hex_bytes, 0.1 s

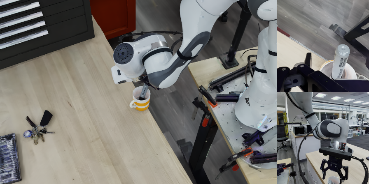R 34 1095 821, 23 90 36, 84 0 -55, 88. Camera 1207, 0 82 58, 100 0 0

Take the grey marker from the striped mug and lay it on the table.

807800801800800800000
